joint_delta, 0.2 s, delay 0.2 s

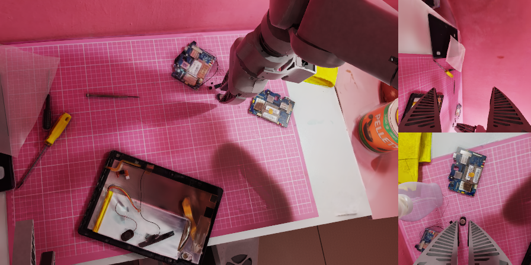R joints 19 -10 -135 -59 -112 39 -50, 598 -101 35, 1 7 -100, -97 23 0, 21. L joints 154 -17 -13 -164 -98 21 25, 360 254 180, 93 -2 -36, 36 -1 93, 119. Camera 370 124 739, 21 -21 -96, -16 -97 18

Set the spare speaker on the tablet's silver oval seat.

R495503501508502503502500
